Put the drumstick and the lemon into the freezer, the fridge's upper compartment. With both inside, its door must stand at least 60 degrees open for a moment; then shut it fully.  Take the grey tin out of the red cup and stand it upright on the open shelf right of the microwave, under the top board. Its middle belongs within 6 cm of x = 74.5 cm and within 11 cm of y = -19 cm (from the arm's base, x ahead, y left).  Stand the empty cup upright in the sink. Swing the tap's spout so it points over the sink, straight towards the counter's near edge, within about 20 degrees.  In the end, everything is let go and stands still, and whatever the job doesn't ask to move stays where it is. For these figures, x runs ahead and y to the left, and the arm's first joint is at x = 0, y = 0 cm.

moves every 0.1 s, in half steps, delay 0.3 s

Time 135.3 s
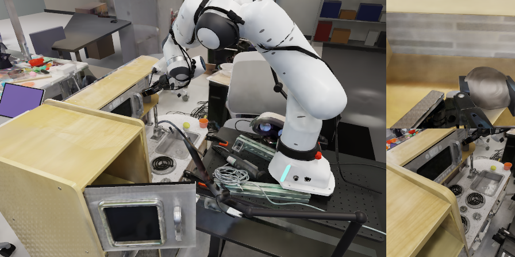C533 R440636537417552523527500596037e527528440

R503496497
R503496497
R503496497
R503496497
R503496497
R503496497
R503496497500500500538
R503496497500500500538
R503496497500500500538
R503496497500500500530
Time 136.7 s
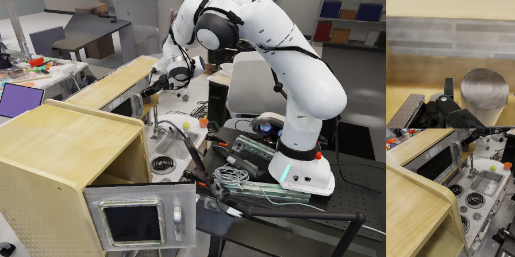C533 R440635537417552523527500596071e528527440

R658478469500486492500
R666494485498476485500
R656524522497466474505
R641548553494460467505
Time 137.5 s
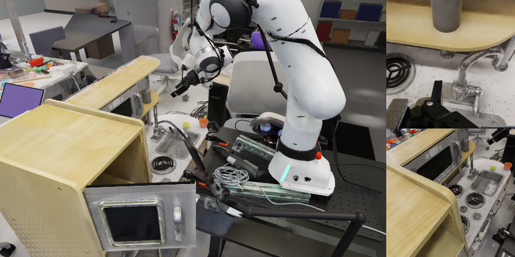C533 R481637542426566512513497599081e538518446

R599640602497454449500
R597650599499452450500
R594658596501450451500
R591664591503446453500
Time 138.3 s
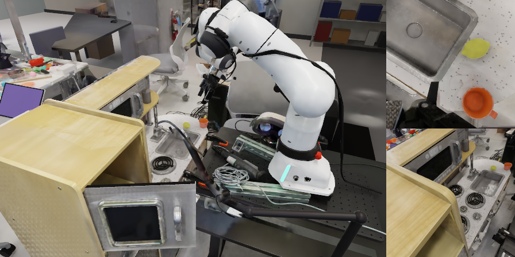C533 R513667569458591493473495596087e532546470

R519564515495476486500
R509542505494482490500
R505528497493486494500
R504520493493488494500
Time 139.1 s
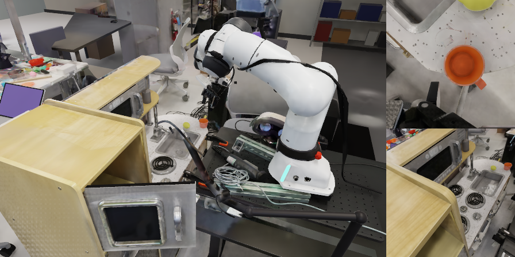C533 R519681577470595490459497591087e533562478

R504510499
hold
hold
R498494499
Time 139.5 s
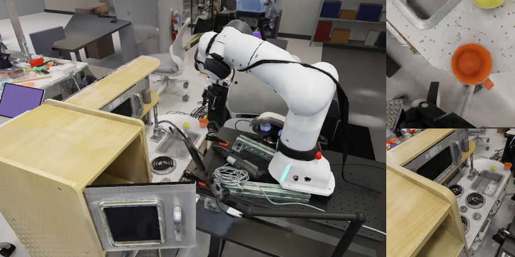C533 R520684576472595486455500589087e534564480

R499494498
R499496498
R499498496
R499498496
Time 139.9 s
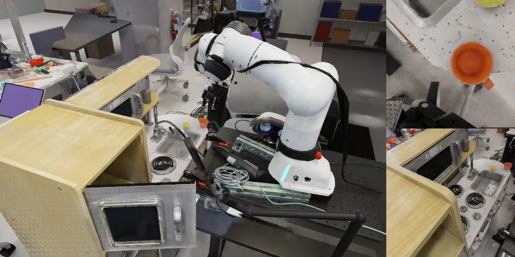C533 R520684577472595486454500589087e534566480

R499498496
R499498496
R499498496
R494520492
R491542489
R485570486
R485590488
R482590497
R481584507506504500500
R482568514506504500500
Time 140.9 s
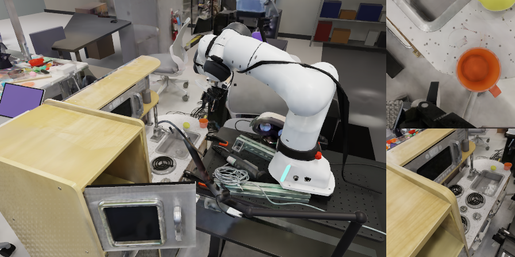C533 R518689573472595483454502589087e534568480

R481558518506504502500
R482550520506506502500
R482546520505506504500
R486536521505506504500
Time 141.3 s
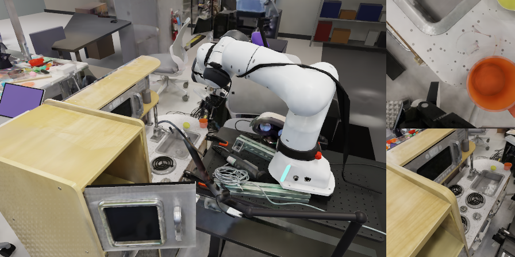C533 R517699570474595483453503588087e533573479

R489528524505508504500
R491520525505508504500e516512517
R491516525505508504500e516508517
R492514523505508504500
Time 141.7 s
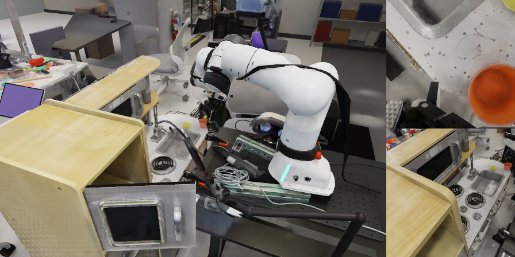C533 R516703570474595483452503588087e533576480

R495510519503506503500
R498506516
R499504510
R501502504
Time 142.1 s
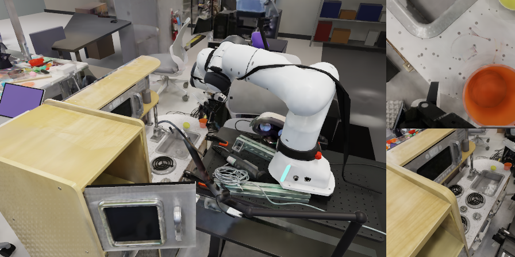C533 R515704572473595485454501589087e534577481

hold
hold
R499502496
hold
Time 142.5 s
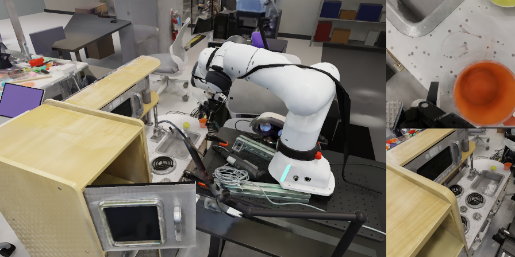C533 R515704573472595486455500589087e536578482

hold
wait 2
R502500499501500498460
R502500499501500498460
R502500499501500498460
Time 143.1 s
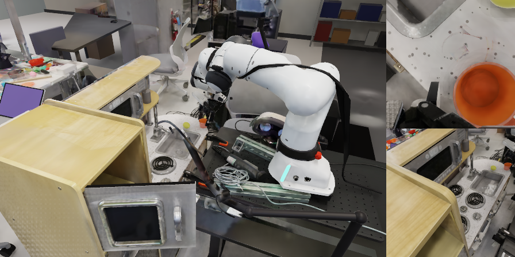C533 R514705573472595486455500589087e536578482

R501500498501500498460
R501500498501500498460
R502500499500500500460
R502480499500500500460
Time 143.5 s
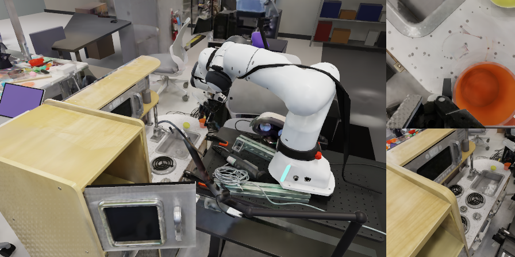C533 R515705573472595486455500589058e536578482

R502462499500500500460
R498410491
R493364479498504501490
R460356433495520503490
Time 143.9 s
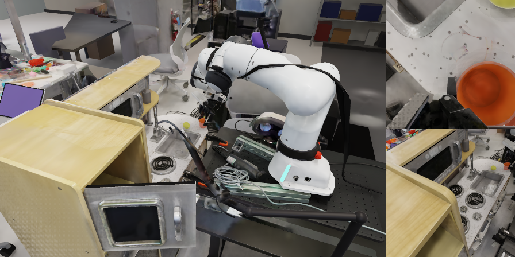C533 R515704574473595487455500589058e535576481

R427366389495538505490
R402420344492554506490
R389470322495564505490e431394357
R392512321497568503490
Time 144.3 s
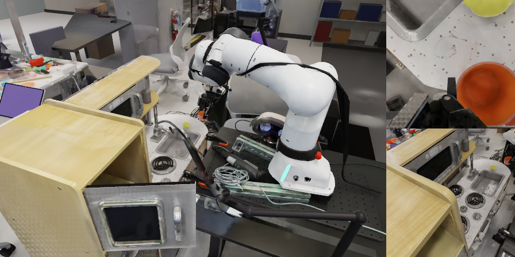C533 R510688572473596490461499592058e530567474

R400534329499570504490
R420562362499560504490
R434580393498550506490
R458602435498534506490
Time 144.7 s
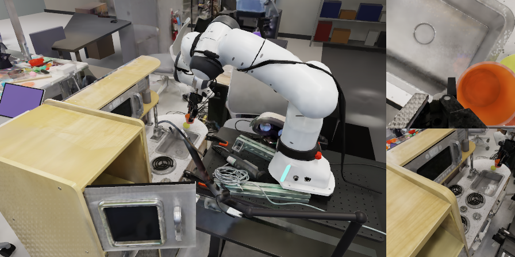C533 R490688548472596498492500600058e520557456

R473620470498524506490
R484628498500514506490
R480630511500508506490
R482608520500506506490
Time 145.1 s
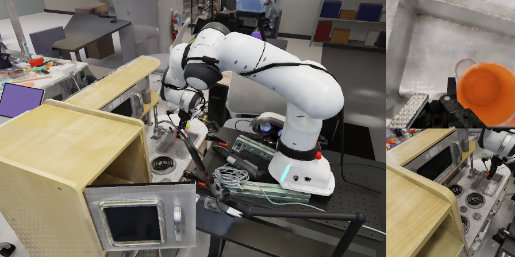C533 R482701531472596503511500599058e515562446

R481586524502504507490
R480550526502504509490
R479524523502504509490
R480508521502504509490
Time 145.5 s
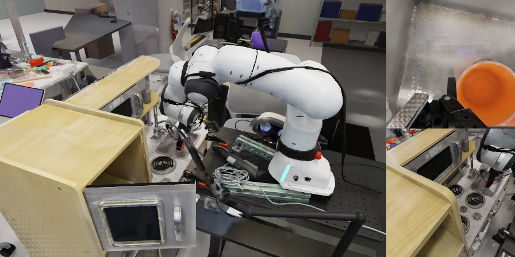C533 R482718529473596503513500599058e514573447

R481500518500504508490
R484500514500504508490
R488502513500504508490
R491502512500504506490
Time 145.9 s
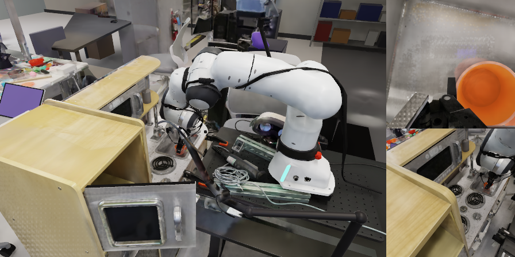C533 R481721531473596504513500599058e515578448

R496504507
R497504503
hold
hold
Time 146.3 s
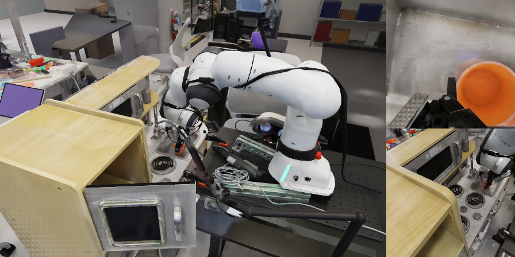C533 R479721532470595504516500599058e515578450

hold
hold
hold
hold
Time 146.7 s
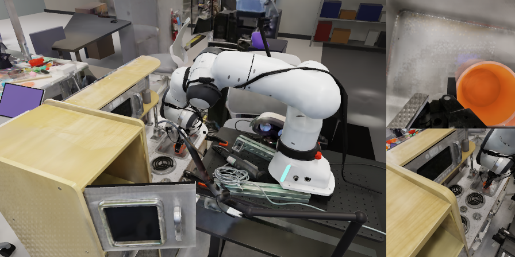C533 R479721532470595504515500599058e515578450

R502498499500500500524
R502498499500500500524
R502498499500500500524
R502498499500500500517
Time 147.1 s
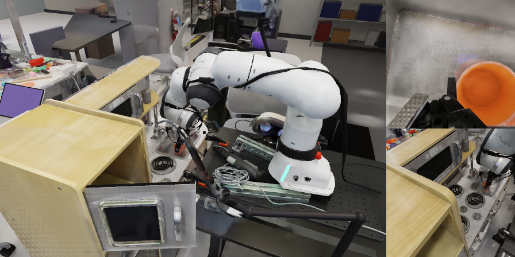C533 R479721532469595505515500599057e515578450

R507472496500500500508
R512446495
R519396493
R526352488499500504500
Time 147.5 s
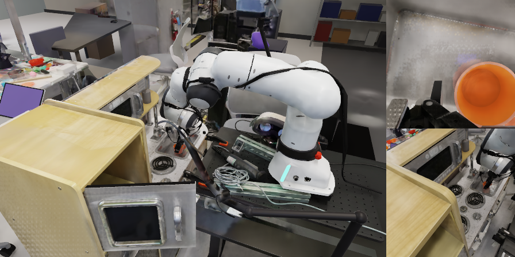C533 R479721533469595505515500599081e515577450

R523324498496492522490
R521312506494486538490
R515322527490480559480
R512336547490476574488
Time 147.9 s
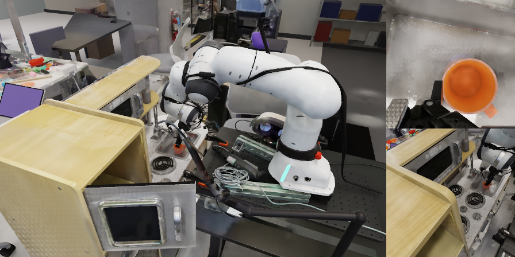C533 R480708536468594508514496599079e516568450

R494350567492472583478
R478360581495472588487
R435388584496476582484
R394418583497478572492
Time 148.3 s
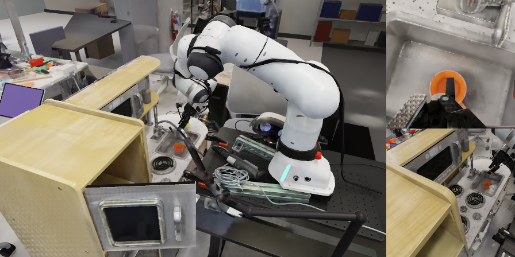C533 R481686544441581501502500600058e522553459

R374458565496482553500
R370494549494482538500
R395518527494486523500
R421526516492488514500
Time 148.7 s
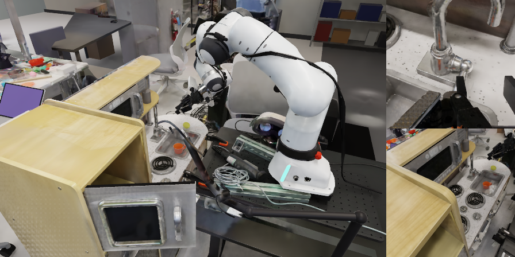C533 R472669559415552495493499600042e532553474

R453522506490492508500
R475512501488494505500
R488504499489496503500
R493500496489496503500
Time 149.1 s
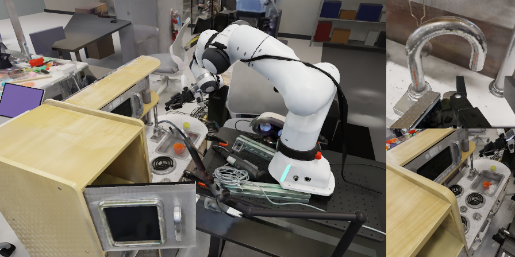C533 R459671563411544491488496599042e534562480

R493500494489498503500
R494500492489498503500
R496504493489498501500
R498504493494498500500
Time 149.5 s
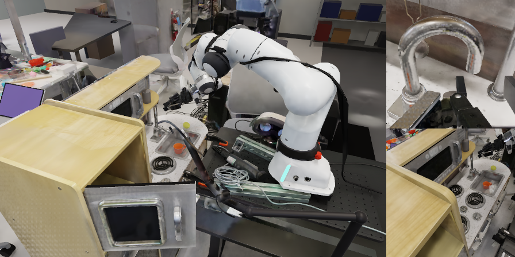C533 R458671564410543491488496599042e535565480

R499502496
hold
hold
hold
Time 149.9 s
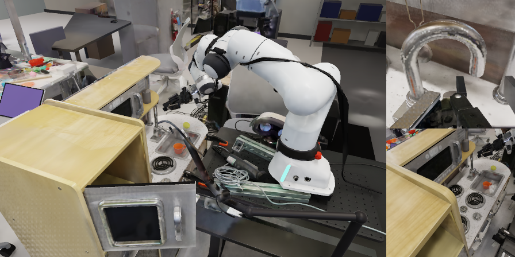C533 R458672563410542488487500599042e535567481

hold
R504500499
R480510497
R455518496
R431528494
R415540493
R422542497
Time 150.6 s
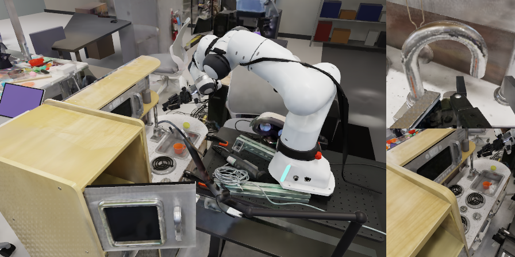C533 R456671563410541487486501599042e535568481

R432540500
R455530504503504497460
R473520509502506499460
R484512512502506499460
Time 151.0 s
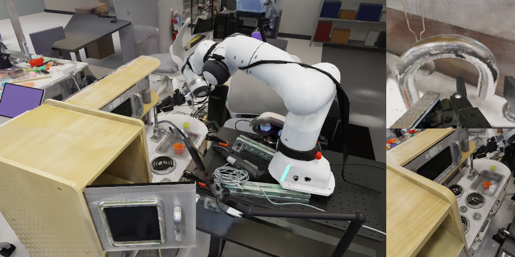C533 R446675561410541485484501599042e534574481

R491508512502506499470
R491508502502504501479
R491508502500504500481
R515508500500504500481
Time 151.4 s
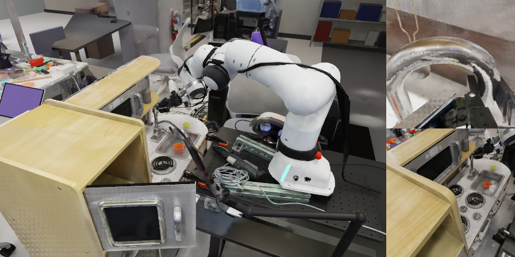C533 R443677562410542486485501599020e534577481

R538508498500504500481
R563508490
R590508483
R607506467
R611506450
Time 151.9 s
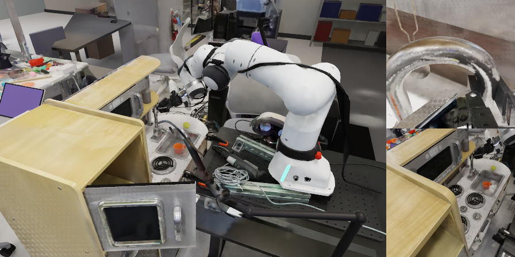C533 R444677562410542486486501599020e534576481

R603504429
R593502409
R576500390502498499514
R562498374503498497509
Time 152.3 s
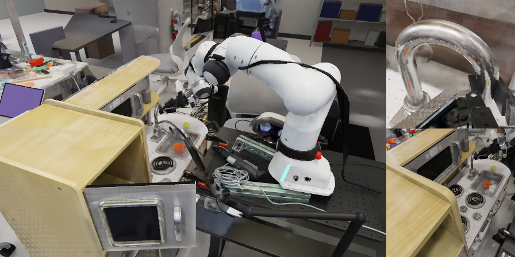C533 R455677561410541488487501599019e535571481

R539498359503496497510
R520492358
R506480381
R503472405
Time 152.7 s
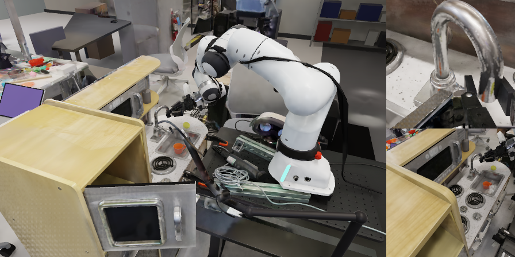C533 R464679551410542487487502599028e533563478

R506472439505506504500
R512474464506506502500
R514478479506506502500
R514480487506506502500
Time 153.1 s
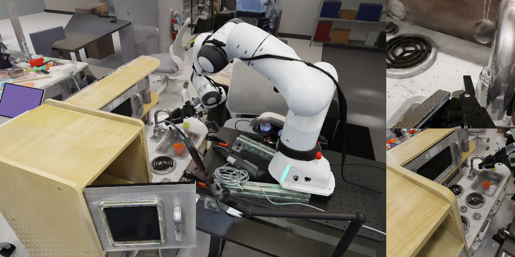C533 R463680536411543484484503599029e530558473

R512482487506506502500
R509484488506504502500
R509488488504504499500
R511496489
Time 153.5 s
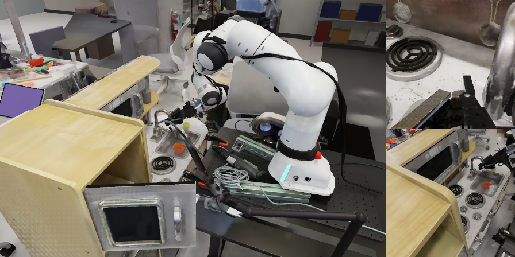C533 R463678535410542485485502599029e530555472

R510502492
R505506495
R502506499
R501506502
